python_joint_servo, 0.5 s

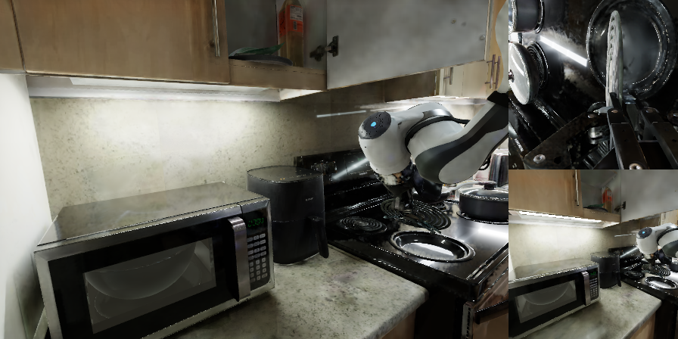R joints 53 -7 -69 -139 -76 129 32, 465 -283 227, 8 -74 -67, -9 66 -74, 14. Camera 163 485 455, 80 -58 -15, -59 -81 -5
arm.servo_j([0.917, -0.125, -1.213, -2.429, -1.334, 2.245, 0.554])
arm.gripper.move(0.014)

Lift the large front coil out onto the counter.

arm.servo_j([0.993, -0.090, -1.109, -2.450, -1.263, 2.152, 0.669])
arm.gripper.move(0.000)
